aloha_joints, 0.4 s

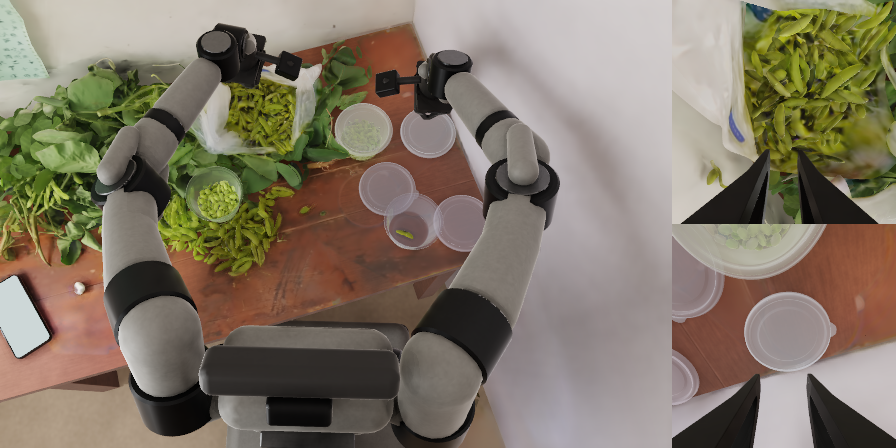R joints -70 24 -81 -54 8 19 -61, 547 -204 123, 1 -1 -100, 100 -1 1, 33. L joints -55 19 -49 -59 -29 13 -75, 593 152 132, 6 -1 -100, -98 18 -6, 20. Camera -27 -28 1186, 29 0 -96, 3 -100 1
[-0.958, 0.330, -0.854, -1.022, -0.504, 0.233, -1.317, 0.22, -1.227, 0.421, -1.409, -0.942, 0.145, 0.334, -1.070, 0.37]

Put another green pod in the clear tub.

[-0.941, 0.308, -0.837, -0.988, -0.531, 0.206, -1.289, 0.24, -1.227, 0.421, -1.409, -0.942, 0.145, 0.334, -1.070, 0.38]
